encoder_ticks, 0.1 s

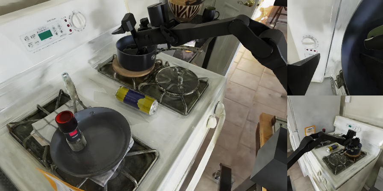R joints -3 142 116 6 -21 75, 692 21 143, 90 30 -32, -26 -22 -94, 86. Camera 244 500 508, 40 -58 -71, -82 -58 2
2009,3667,3362,2122,1813,2904,86

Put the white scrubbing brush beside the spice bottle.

2013,3673,3329,2169,1845,2918,86
